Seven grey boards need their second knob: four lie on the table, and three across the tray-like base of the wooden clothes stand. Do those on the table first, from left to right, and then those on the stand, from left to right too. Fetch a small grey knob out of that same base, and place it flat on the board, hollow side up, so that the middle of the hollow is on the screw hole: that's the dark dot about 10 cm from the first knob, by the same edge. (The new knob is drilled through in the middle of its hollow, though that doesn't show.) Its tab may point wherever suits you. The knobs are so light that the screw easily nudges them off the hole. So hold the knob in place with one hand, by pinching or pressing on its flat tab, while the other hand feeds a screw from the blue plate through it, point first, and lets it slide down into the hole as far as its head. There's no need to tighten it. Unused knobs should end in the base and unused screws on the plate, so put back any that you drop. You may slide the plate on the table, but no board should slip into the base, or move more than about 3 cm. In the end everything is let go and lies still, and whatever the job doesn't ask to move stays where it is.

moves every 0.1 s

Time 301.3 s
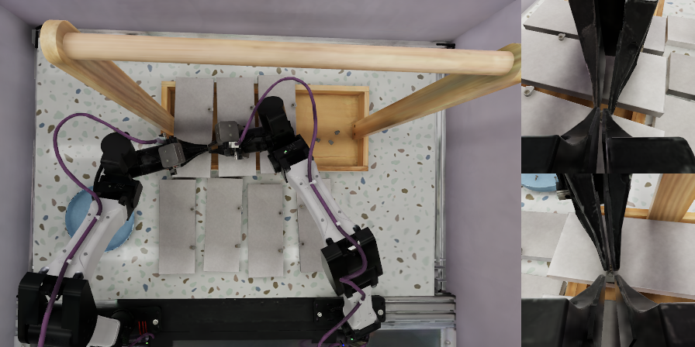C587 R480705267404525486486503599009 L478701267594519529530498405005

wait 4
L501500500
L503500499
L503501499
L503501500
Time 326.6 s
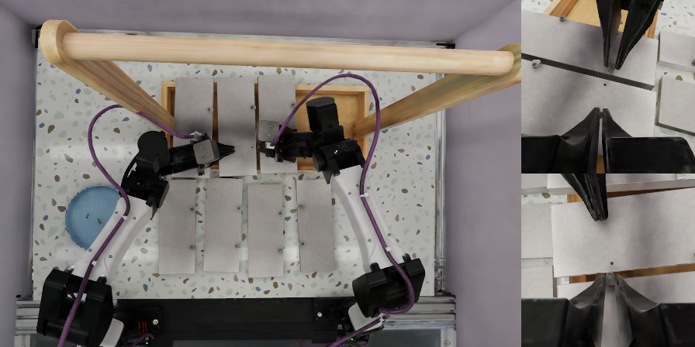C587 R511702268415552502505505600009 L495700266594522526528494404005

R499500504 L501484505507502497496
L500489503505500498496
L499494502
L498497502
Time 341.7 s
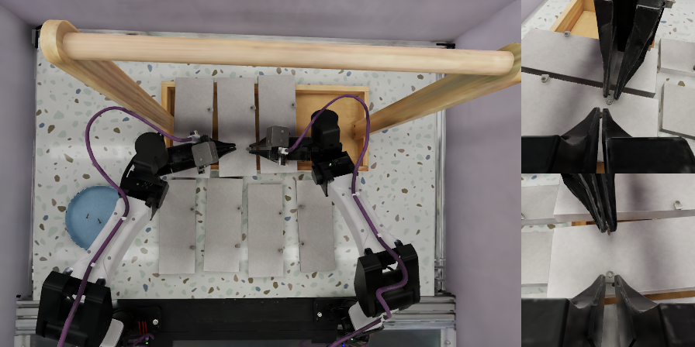C587 R505705267403525503503503600009 L495696267595519527527498404005

R500488501
R500488501
R500489501
R500489502
R500489502
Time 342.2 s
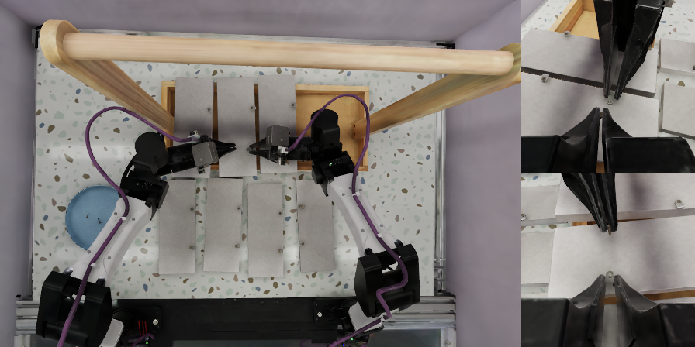C587 R505705267403525502503504600009 L495696267595519527527498404005

R500489502
R500490502
R500490502
R500490502
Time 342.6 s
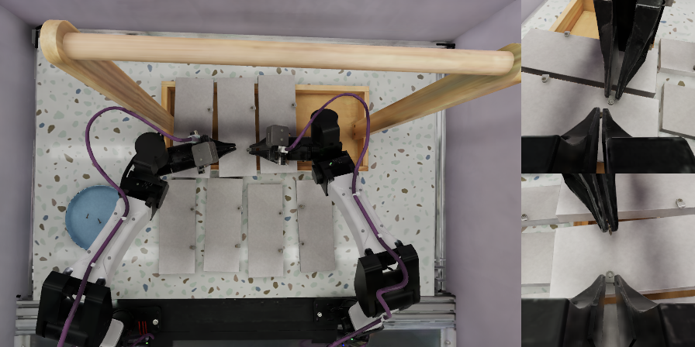C587 R505705266403525502503505600009 L495696267595519527527498404005

R500490502
R500490503503500501500
R499491503504500501500
R499491504504500501500
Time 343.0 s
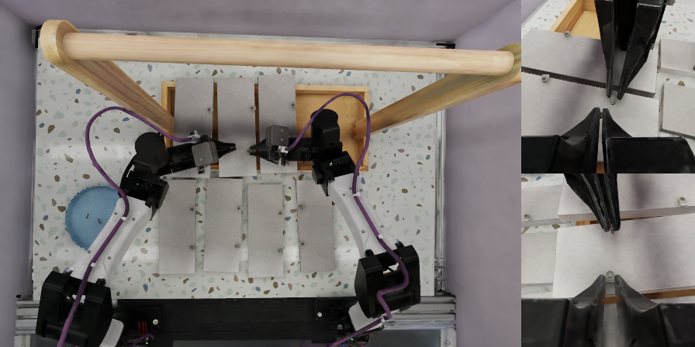C587 R506705266403525502503507600009 L495696267595519527527498404005

R499491504504500501500
R499493504504500501500
R499495504503500501500
R499497503
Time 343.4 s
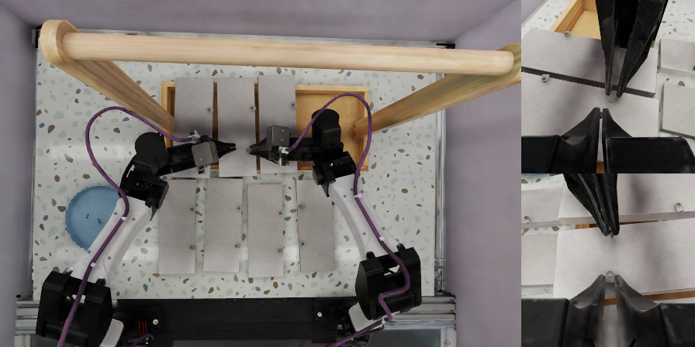C587 R505704266403525502503505600009 L495696267595519527527498404005

R500498503
R500499502
hold
hold
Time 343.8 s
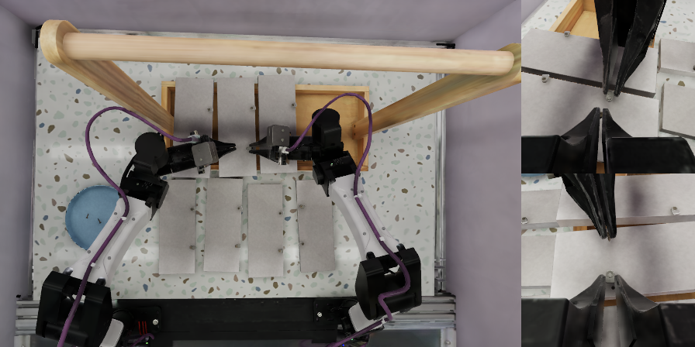C587 R505703267403524503503503600009 L495696267595519527527498404005

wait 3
R502501500 L501500500
R503501500 L502501500499501500496
R506501501 L504502500
R508502501 L506503500497502500496
R508503501 L509504500496503499496
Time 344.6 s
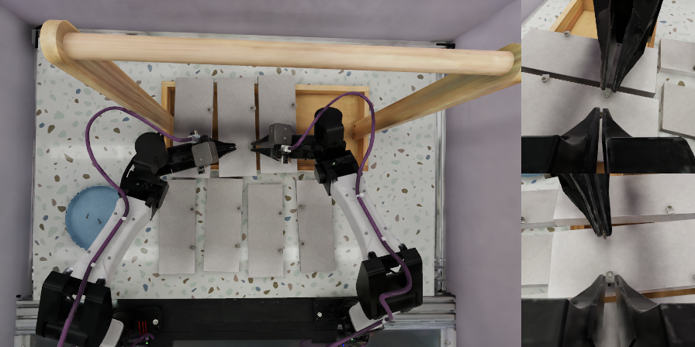C587 R507702268403524504505503600009 L495696267595519527527498404005

R507505499 L512505500495503499496
R504505497 L512505500496503499496
R502507495 L513508499495503499496
R500508495 L513509499495504499496
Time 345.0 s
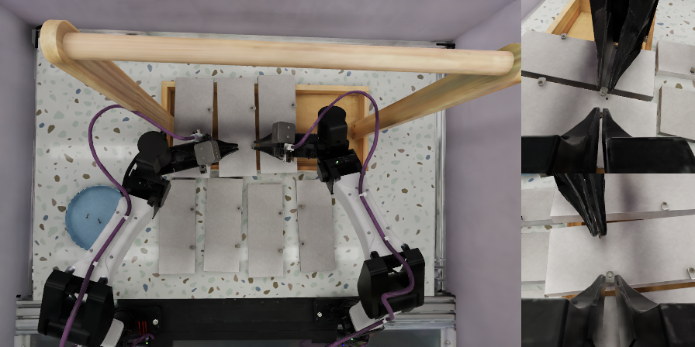C587 R508702269403525505505502600009 L497696267595519525526497404005

R500508495 L512509500495503499496
R500509495 L513508500495503499496
R500510495 L513508499495503499496
R500511495 L513506500496503499496
